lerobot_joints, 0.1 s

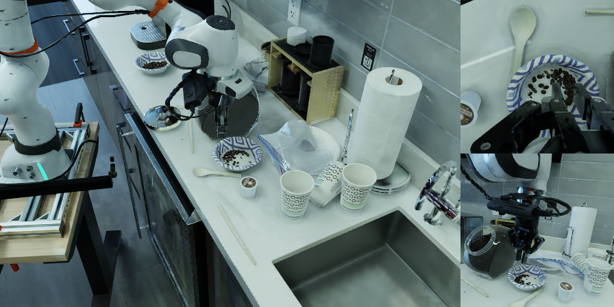R joints -6 6 -1 -124 4 130 -13, 547 -64 120, -1 5 -100, -4 100 5, 20. Camera 506 -1091 921, 5 76 -65, 100 -6 0
{"j1.pos": -6.4, "j2.pos": 6.3, "j3.pos": -1.3, "j4.pos": -124.0, "j5.pos": 3.5, "j6.pos": 130.4, "j7.pos": -12.8, "grip.pos": 23}

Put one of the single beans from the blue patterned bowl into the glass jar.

{"j1.pos": -5.5, "j2.pos": 13.6, "j3.pos": -1.1, "j4.pos": -116.8, "j5.pos": 0.8, "j6.pos": 131.0, "j7.pos": -12.5, "grip.pos": 16}
